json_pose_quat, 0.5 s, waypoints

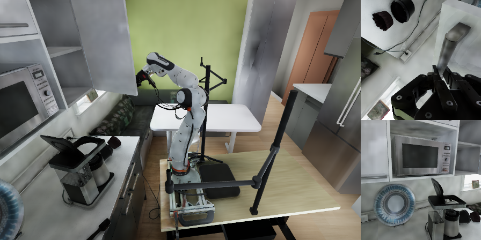R 350 -395 539, 80 23 -56, 33 61 72, 17. Camera 79 891 976, -8 -86 -50, -100 9 0
{"arm": {"position": [0.350, -0.395, 0.539], "rotation": [0.370, 0.334, 0.817, 0.289], "gripper": 0.017}}

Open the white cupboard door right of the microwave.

{"arm": {"position": [0.349, -0.395, 0.537], "rotation": [0.372, 0.319, 0.818, 0.301], "gripper": 0.000}}
